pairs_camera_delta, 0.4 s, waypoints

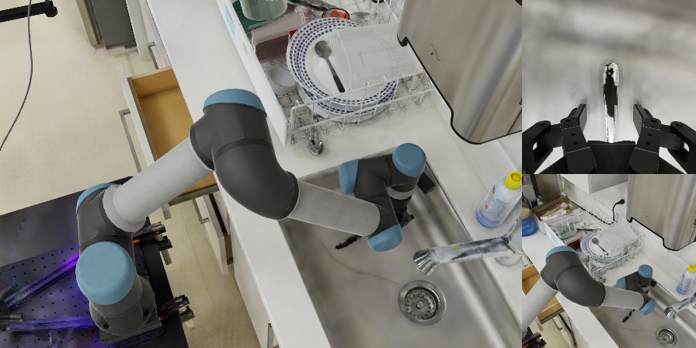R 338 107 1724, 0 50 87, 52 74 -42, 52. Camera 1419, 0 -50 -86

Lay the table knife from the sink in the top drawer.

position x=+0 y=+2 z=+3 rotation rx=+0.0 ry=-0.2 rz=-0.4 grip=+1
